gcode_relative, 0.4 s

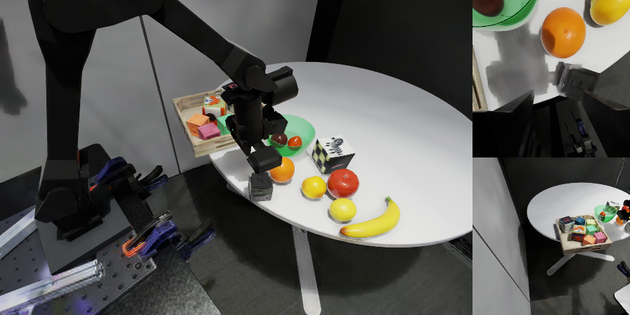R 374 -104 88, 12 -6 -99, -33 -94 2, 60. Camera 73 -383 501, 47 53 -70, 75 -66 0

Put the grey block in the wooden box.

G91 G1 X-12.1 Y-28.3 Z0.0 A0.9 B-1.5 C-15.0 S60.7
